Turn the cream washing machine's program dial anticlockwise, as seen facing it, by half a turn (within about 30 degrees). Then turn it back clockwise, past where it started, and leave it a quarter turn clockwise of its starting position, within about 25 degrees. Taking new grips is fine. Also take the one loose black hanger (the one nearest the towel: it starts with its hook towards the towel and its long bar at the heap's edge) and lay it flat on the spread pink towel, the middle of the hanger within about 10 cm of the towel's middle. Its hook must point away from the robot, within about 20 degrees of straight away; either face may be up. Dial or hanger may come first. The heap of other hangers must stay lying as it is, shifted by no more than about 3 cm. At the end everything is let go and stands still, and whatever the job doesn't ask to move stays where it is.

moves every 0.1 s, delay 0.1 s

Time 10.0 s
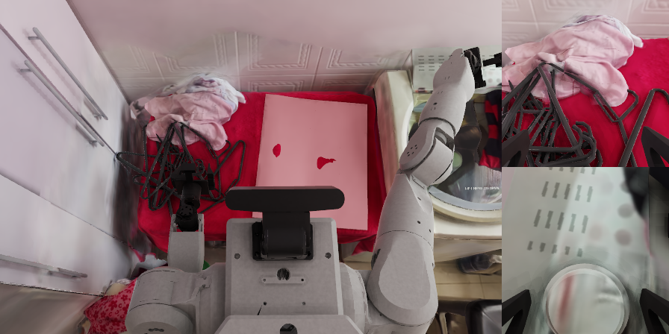C568 R698794455563570534514532406089e607728349 L453800371501539592600499500089e458784213

R499498501500500500494
R499500501500500500489
R498502500500500500489
R497503500500500500489
R499500501500500500489
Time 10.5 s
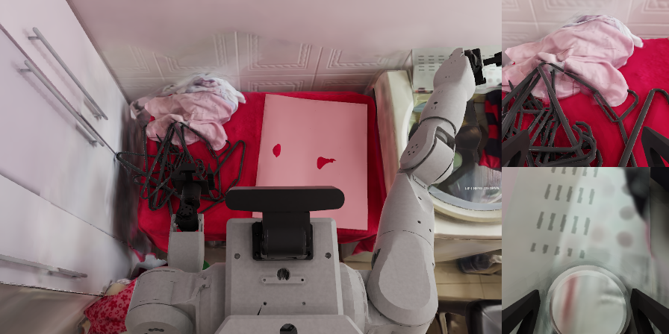C568 R699793456564569534514533407070e607728349 L453800371501539592600499500089e458784213

R499501500500500500489
R498502500500500501489
R499500501500500501489
R499499501500500500494
R499500501500500500494
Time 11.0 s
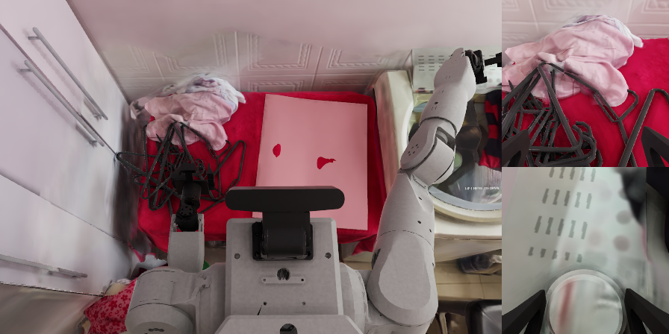C568 R699793455564570533514532406064e607730348 L453800371501539592600499500089e458784213

R499500501500492497494
R499499501499485495505
R498501501500480493505e490546480
R495508499498480494505
R496508499498481494500
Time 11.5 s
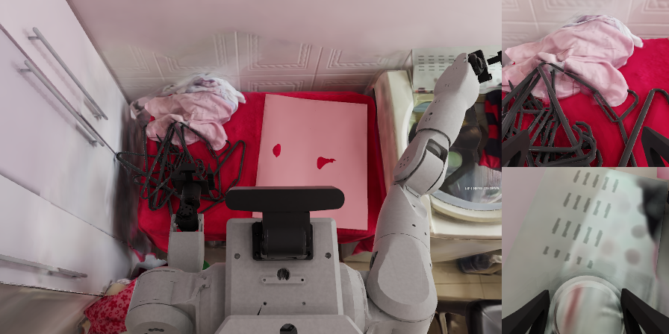C568 R700791456560565547537529412056e605740343 L453800371501539592600499500089e458784213

R498507498498482495505
R498506498498481494500
R499506498498481494500
R499506497497482494500
R500506497497482494500
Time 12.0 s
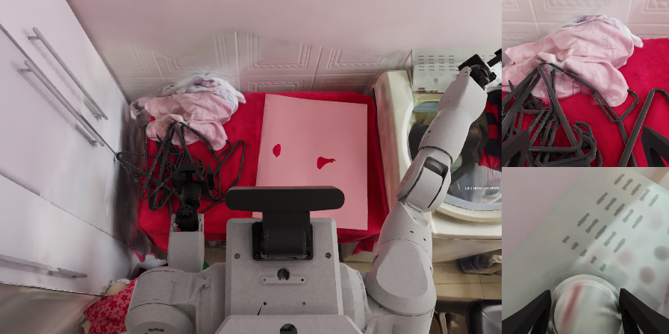C568 R699791457549560564566522429055e610750334 L453800371501539592600499500089e458784213

R500506496497482494500
R501506496497482494505
R501507495497483493500
R502506495497483493500
R503507495498482494500
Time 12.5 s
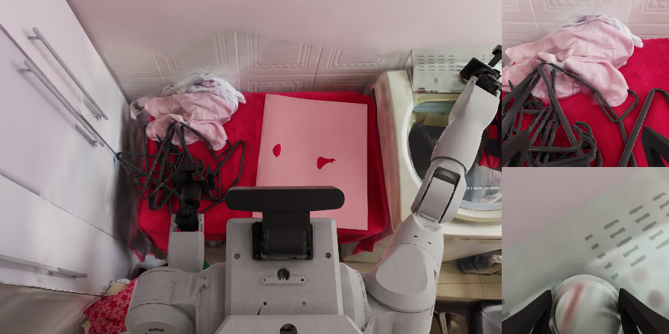C568 R698790458533556576588512453054e619751327 L453800371501539592600499500089e458784213

R503507495498482494505
R504507494498483493500
R504507494497484493500
R505507495497484493500
R506507495497483493500
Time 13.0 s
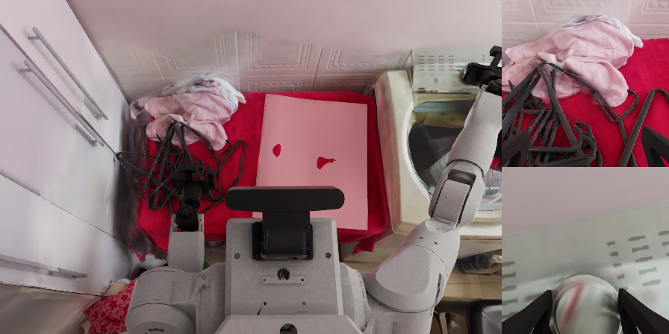C568 R697790458513553584599501484053e627746325 L453800371501539592600499500089e458784213

R506507494498484493500
R507507494498485492500
R507507495498492495537
R508507495497499498537
R505505496498501499526
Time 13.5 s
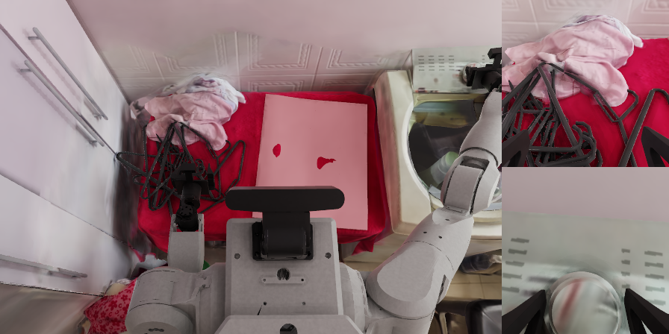C568 R697792457499554584600493505083e630736330 L453800371501539592600499500089e458784213

R503501499499500499507
R503500499
R503500499
R502498500
R501497500500505501500
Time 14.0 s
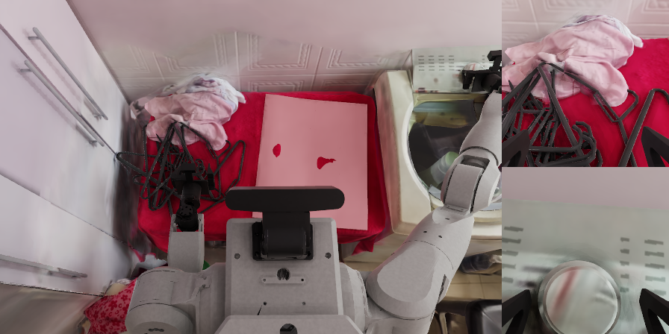C568 R698793456499555583600493506088e630737329 L453800371501539592600499500089e458784213

R501497498500508503500
R499497496500511505500
R500504493499515506500
R497504496499517506500
R491506500500516507500
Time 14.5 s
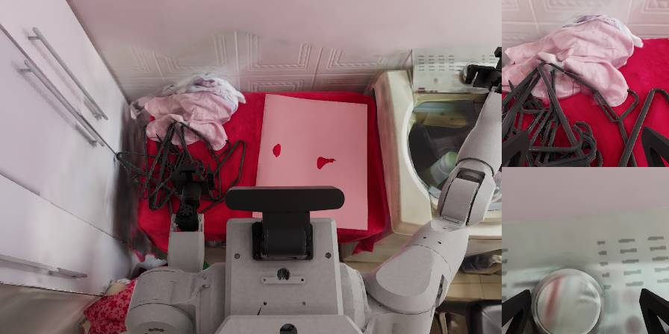C568 R701788455516555582598500481088e629746324 L453800371501539592600499500089e458784213

R490506501500516507500
R491506501500516508500
R493505502500517508500
R494504502501517507500
R492503503501516507500
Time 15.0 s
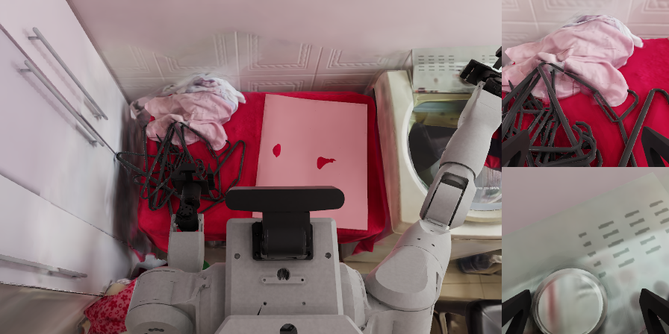C568 R701790454535558574587510451088e620752325 L453800371501539592600499500089e458784213

R490503504501516508500
R492500505502517508500
R492498506502517507500
R492498506502516507500
R493498506502516507500
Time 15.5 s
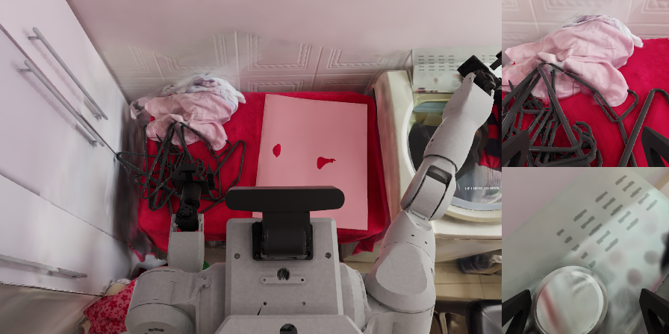C568 R700791454550561562566520427088e610752332 L453800371501539592600499500089e458784213

R494499505502517507500
R494500506502517507500
R493501507503517507500
R494502507503517507500
R495503506502517507500
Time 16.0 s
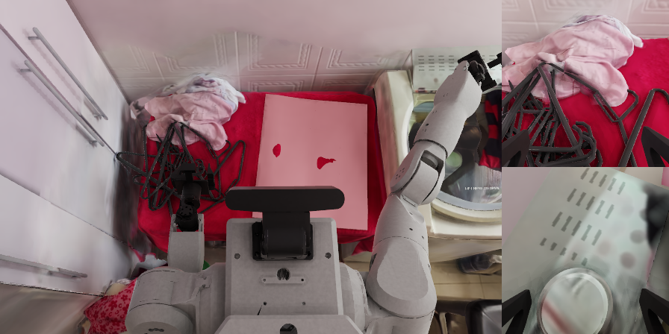C568 R700792454560565546537528411088e604743341 L453800371501539592600499500089e458784213

R495502506502517507500
R496500507502518507500
R497498506501510504500
R501496503501505502500e508478507
R506494499
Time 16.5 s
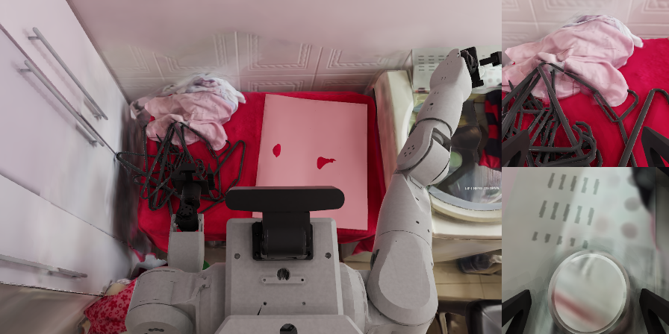C568 R697793457563569535515533407088e605729349 L453800371501539592600499500089e458784213

R505499497
R500504498
R499503499
hold
hold
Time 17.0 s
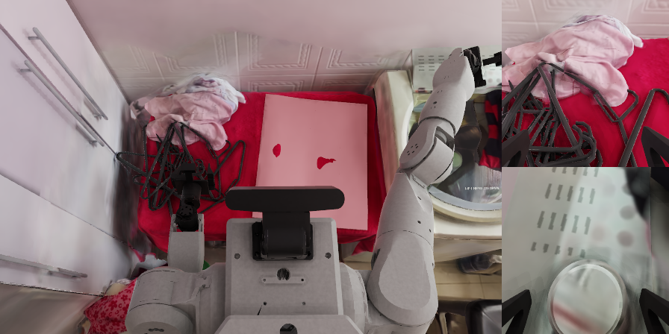C568 R698793456563569534515533407088e607728349 L453800371501539592600499500089e458784213

hold
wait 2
R499500500
R498500499
R499501499500500500494
R497504500499499500494
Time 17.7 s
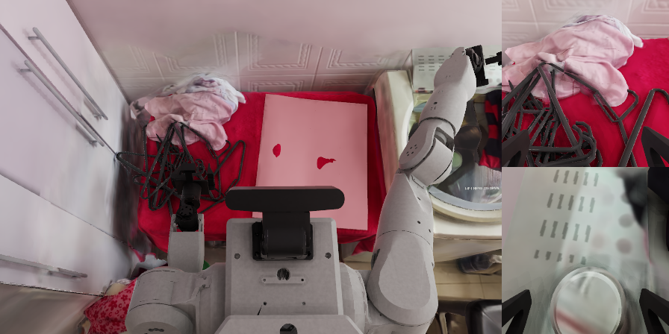C568 R699791455564569534514533407087e606729349 L453800371501539592600499500089e458784213

R496504500499499500489
R498501500500500500489
R499501501500500500489
R499502500500500500489
R500500500500500500489
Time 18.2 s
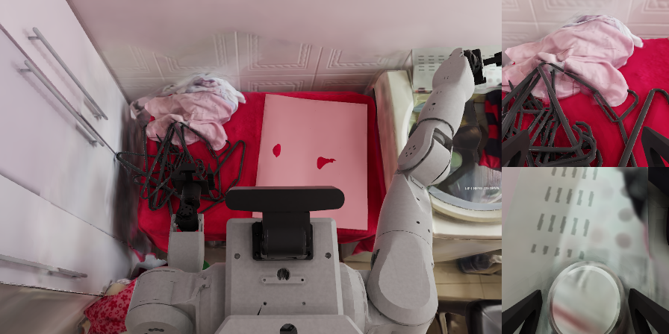C568 R697794455563570534515532406066e606729349 L453800371501539592600499500089e458784213

R501497500500500500489
R501499500500500500489
R500500500500500500494
R500500500500500500494
R500500500499492498494
